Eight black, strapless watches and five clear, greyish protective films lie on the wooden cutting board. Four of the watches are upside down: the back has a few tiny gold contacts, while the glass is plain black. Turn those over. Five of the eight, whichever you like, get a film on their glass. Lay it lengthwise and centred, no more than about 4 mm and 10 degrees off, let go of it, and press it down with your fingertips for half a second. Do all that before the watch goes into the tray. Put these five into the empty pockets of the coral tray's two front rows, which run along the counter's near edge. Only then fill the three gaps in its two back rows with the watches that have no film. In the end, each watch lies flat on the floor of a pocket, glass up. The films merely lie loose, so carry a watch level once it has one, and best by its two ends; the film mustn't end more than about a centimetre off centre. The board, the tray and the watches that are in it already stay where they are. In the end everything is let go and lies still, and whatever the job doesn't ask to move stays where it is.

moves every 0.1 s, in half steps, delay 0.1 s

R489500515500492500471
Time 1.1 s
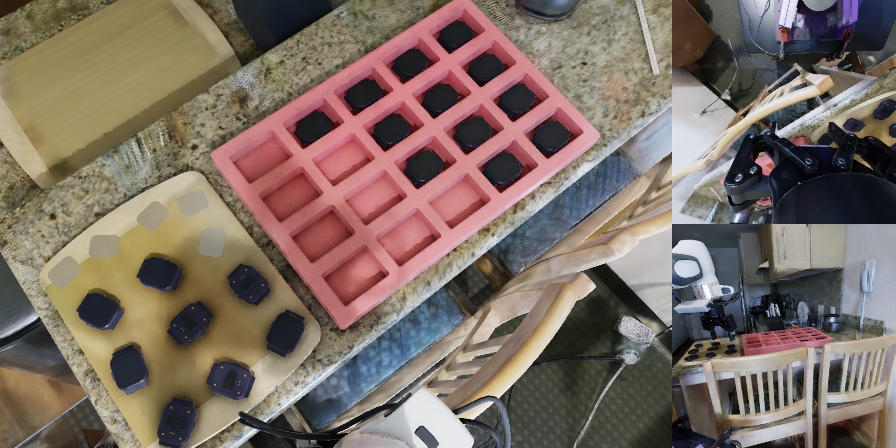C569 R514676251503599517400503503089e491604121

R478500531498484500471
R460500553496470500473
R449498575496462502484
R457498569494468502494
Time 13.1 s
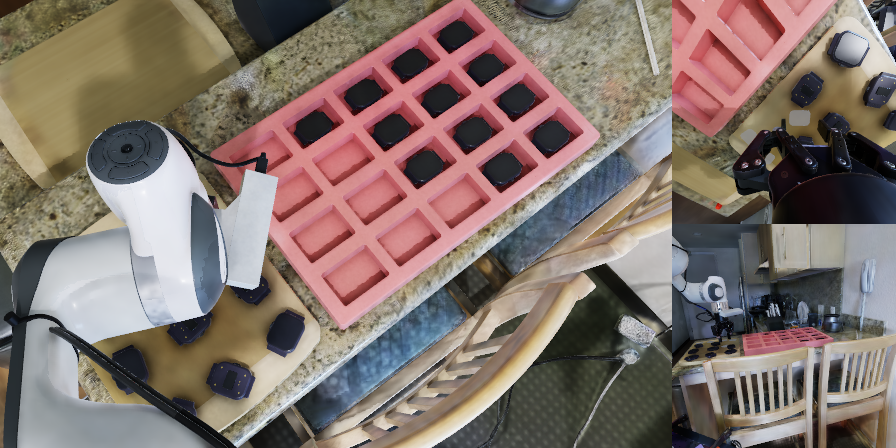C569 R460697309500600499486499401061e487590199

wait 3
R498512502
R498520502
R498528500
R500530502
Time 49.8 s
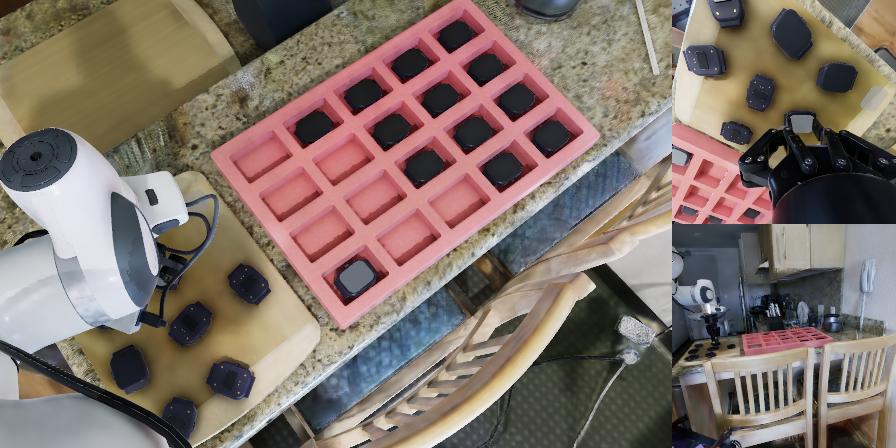C569 R440699308500600500406500535042e481592203

R500498500500500500510
R500492500500500500510
R500486500
R502488498
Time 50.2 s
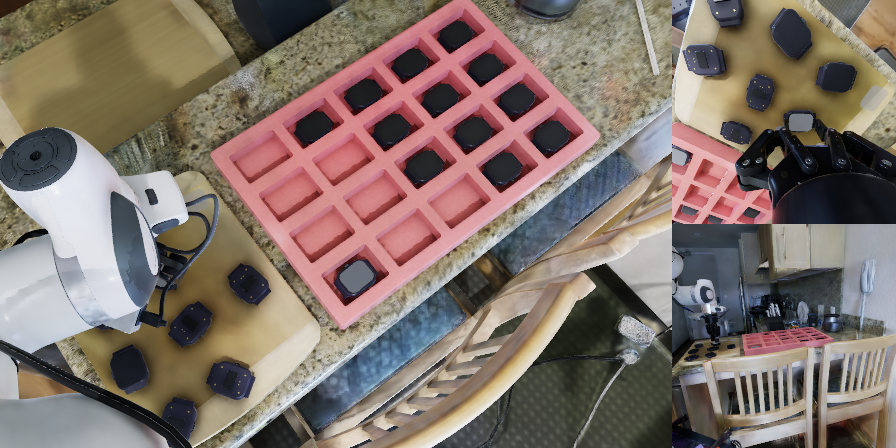C569 R440699309500600500406500535052e481592203

R502490496
R502494494
R505494492
R505496492
R505496492
R505496492
R503496492
R503496492
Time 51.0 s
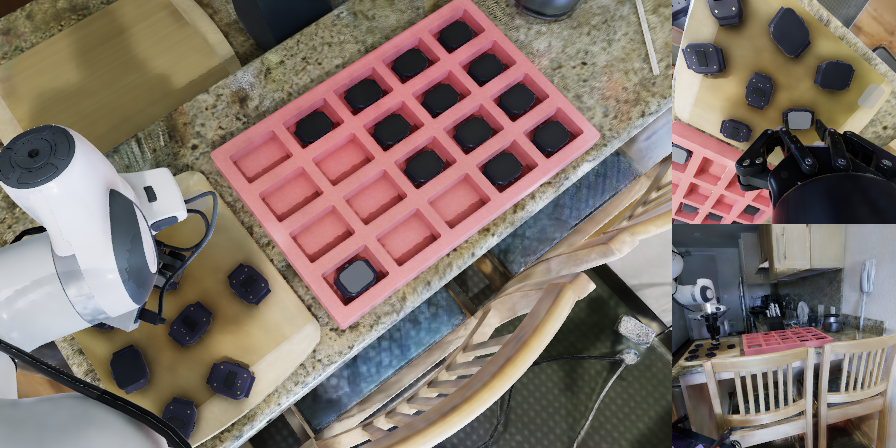C569 R440698309500600500406500535052e481592203

R502494494
R502494496
R502496498
hold
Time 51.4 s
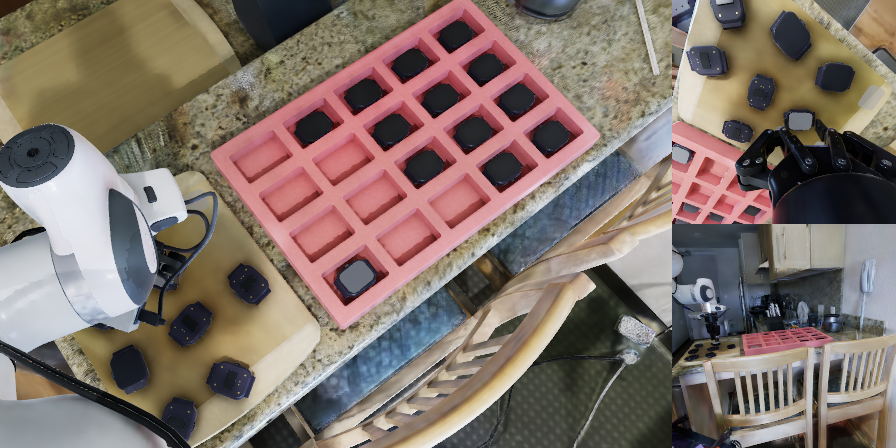C569 R440698309500600500406500535052e481592203

hold
hold
hold
R498504498500500500467
R498506498500500500467
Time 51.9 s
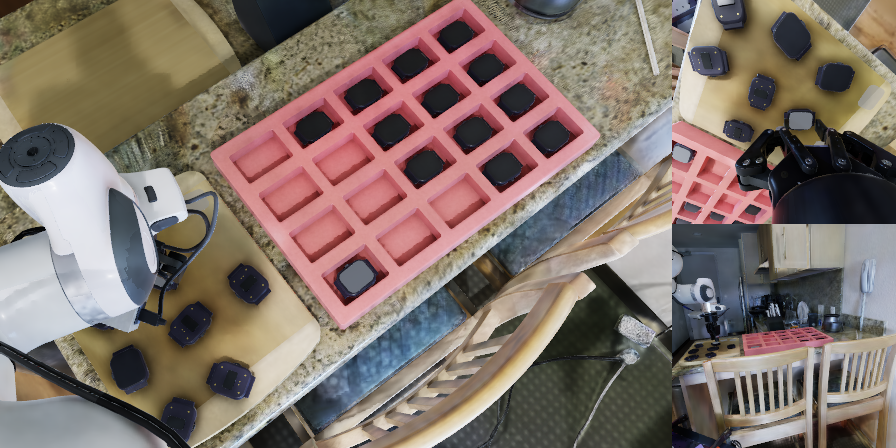C569 R441698308500600500406500535051e482592203

R498514498500500500468
R498520498500500500479
R498528498500500500490
R498534498
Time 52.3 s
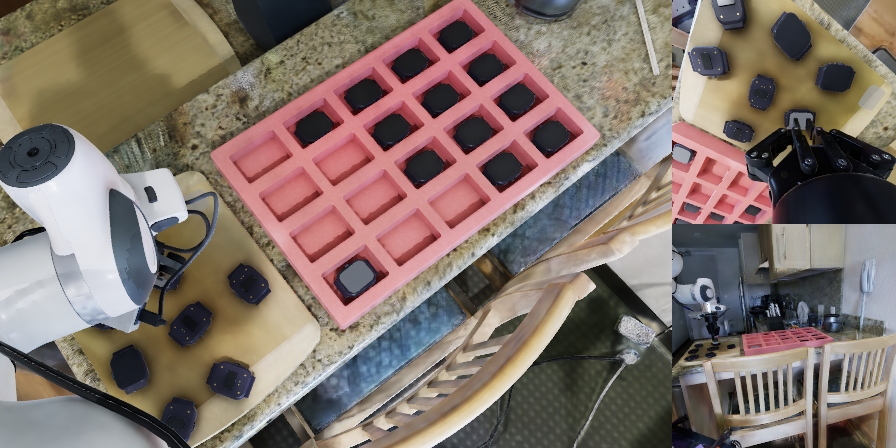C569 R441698308500600499406501535018e482592203

R498540500
R496542504
R496538506
R496538506
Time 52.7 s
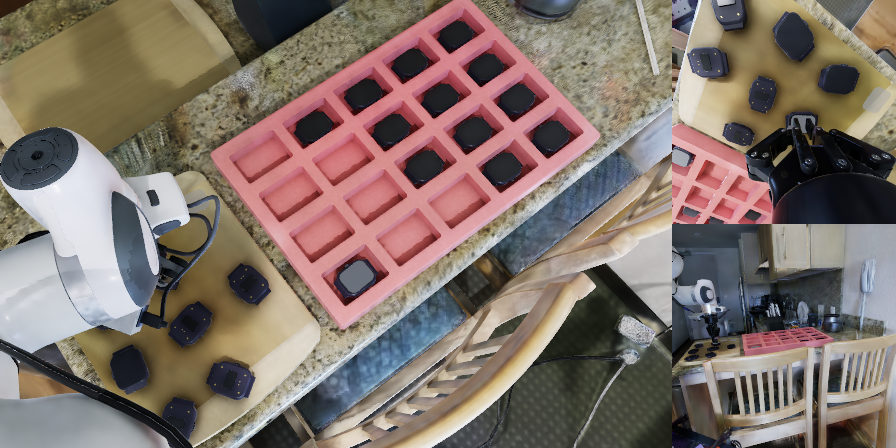C569 R441700308501600498406501535018e481592203

R496538506
R496538506
R496538506
R496538506
R496538506
R496538506
R496522506
R496506506
R496494506
R496482506
R496482506
R496486504
R498492502
hold
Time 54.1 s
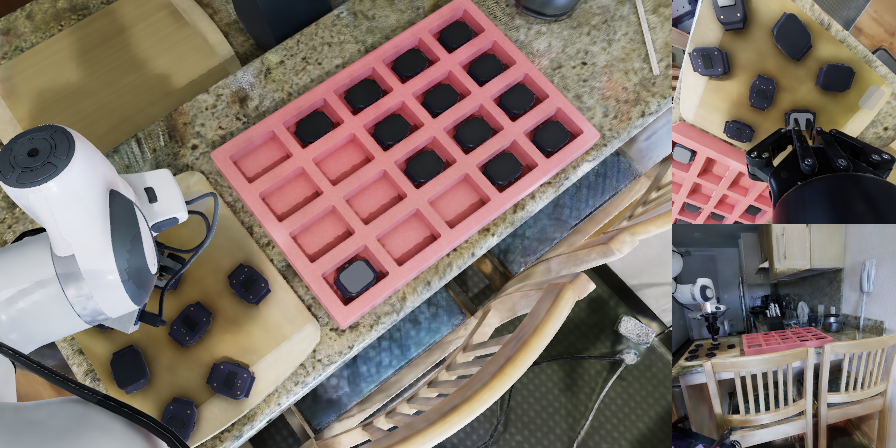C569 R441698308500600500406500535018e482592203

hold
hold
hold
R500502500500496500540
R500504498500494500540
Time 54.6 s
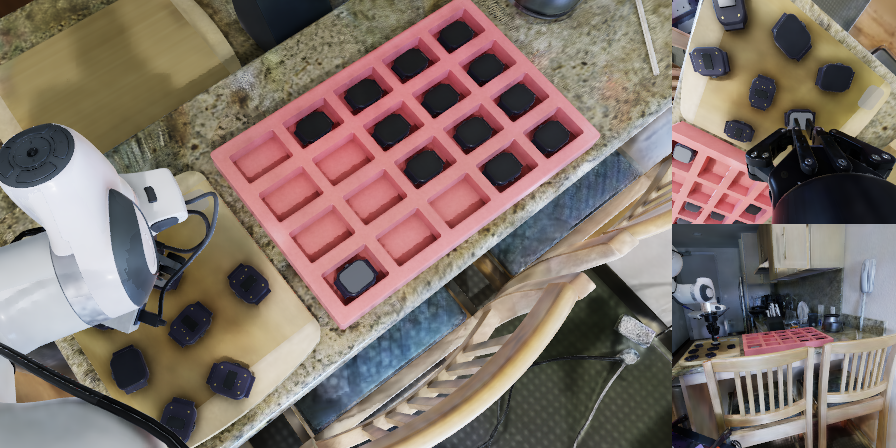C569 R441697308500600500406500535019e482592202

R500510498500494500540
R500516498500494500540
R500522498500494500535
R500528498500494500526
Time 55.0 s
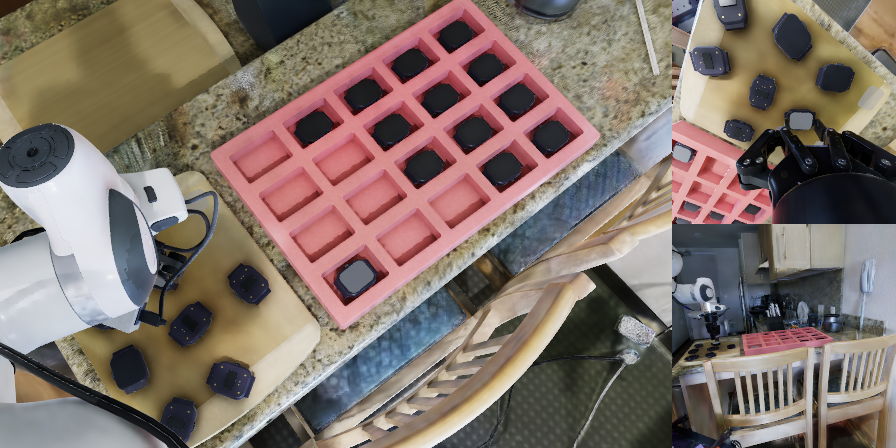C569 R441697308500600500406500534054e482592202

R500530498500496500516
R500532500502496500507
R500534502
R498532504
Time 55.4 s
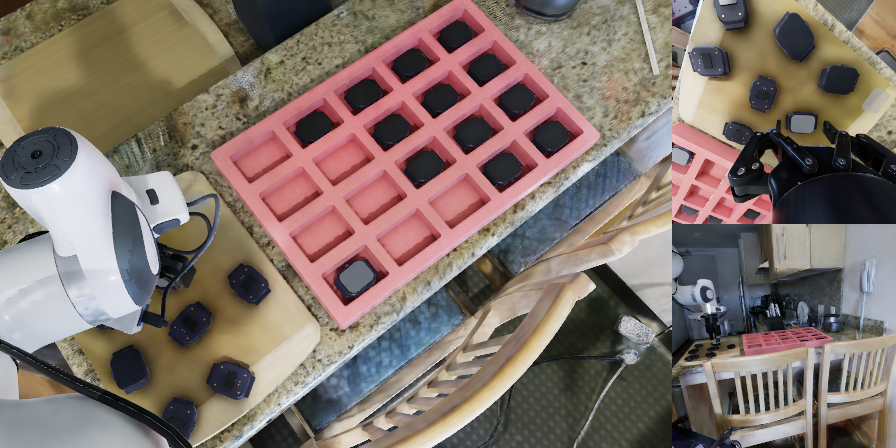C569 R441699308501600498406501534076e481592203

R498528504504496502500
R498522506504496502500
R498516506504496502500
R498514506504496502500
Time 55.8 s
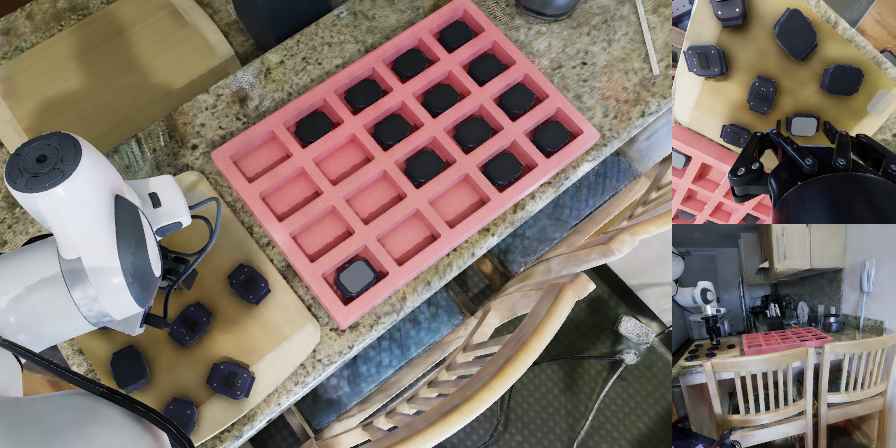C569 R441702307501600498406502534076e481593204

R498514506504496502500
R498514506504496502500
R498512504
R500510502
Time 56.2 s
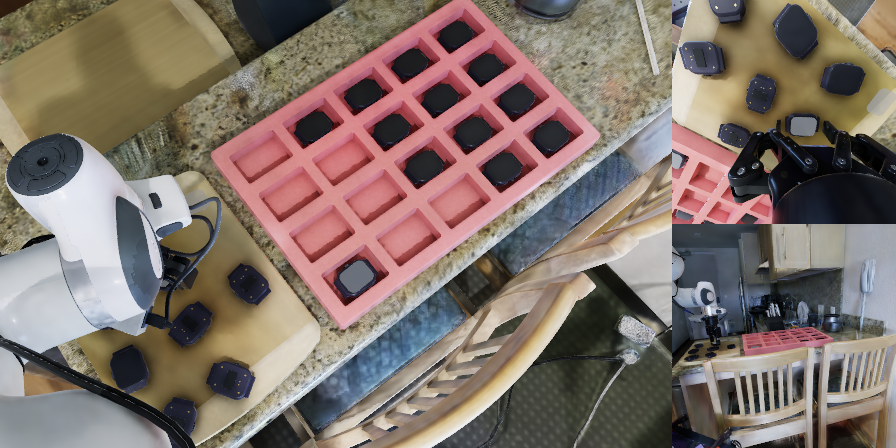C569 R441703308501600499406501533076e481593204

R500504500
hold
hold
hold
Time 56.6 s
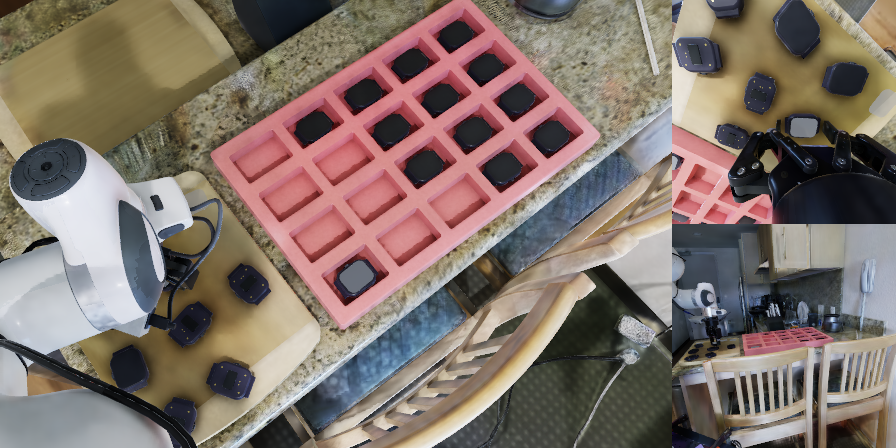C569 R441704308500600500405500532076e481593204

hold
R500498500500500500479
R500498500500500500479
R498498498500500500482
R498498498500500500492
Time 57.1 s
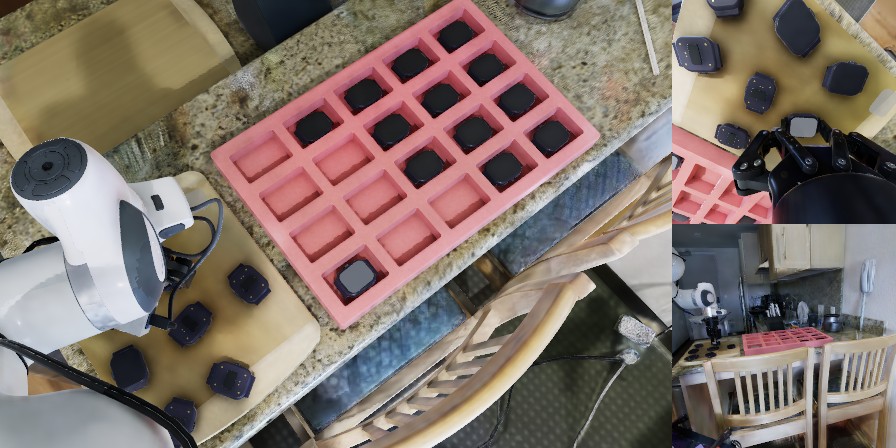C569 R441704308500600500405500532063e481593204

R500498498500500500494
R500498500500500500494
R500498500500500500494
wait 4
R502480500
R502462500
R520442503500486500490
R540428507498472500490
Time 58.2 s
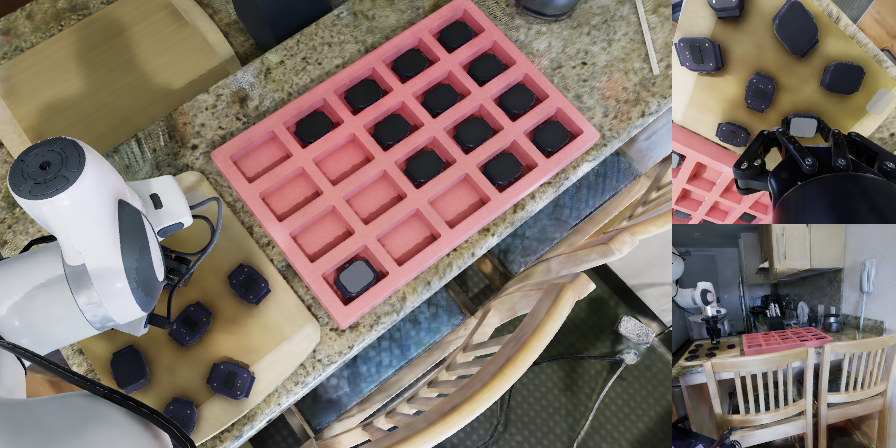C569 R441701309500600501405500531061e482592203

R567438513498462498490
R585454516496460498490
R577474513496466498490
R581488516496466498490
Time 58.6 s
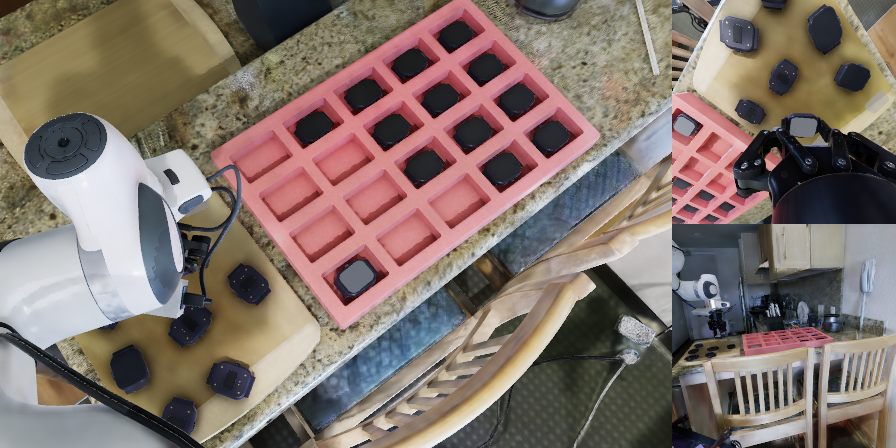C569 R448693310499600502401499516061e484591200

R581496518496462498490
R571498515496466498490
R577498515496466498490
R581500516496464500490
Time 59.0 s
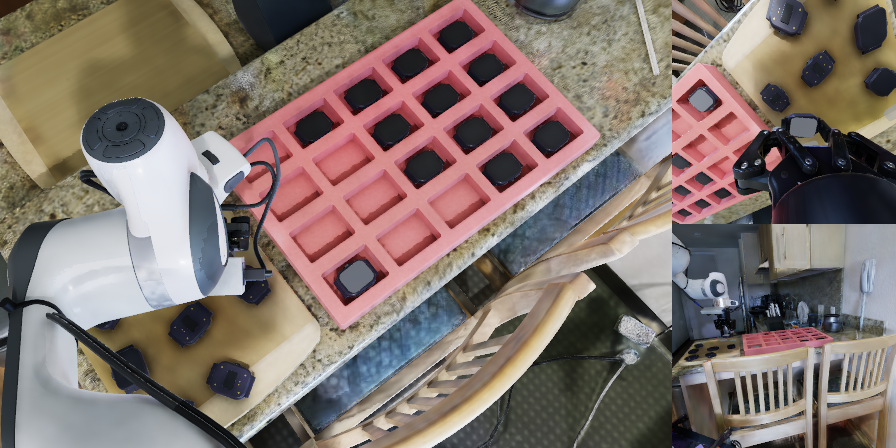C569 R462692314500600502400500496061e487590200

R573500515496468500490
R579500517496466500490
R581500520496464498490
R571500521496468498490
